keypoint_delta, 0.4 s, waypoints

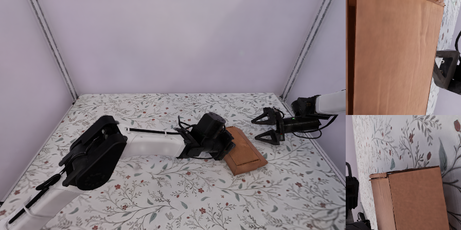R 320 509 510, -90 38 18, 39 92 -2, 94. L 213 519 447, 77 50 39, 44 -87 23, 0. Camera 578, -1 64 77, 100 2 0

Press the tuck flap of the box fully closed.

R485518495500484498491496488 L498506499497508498496507497
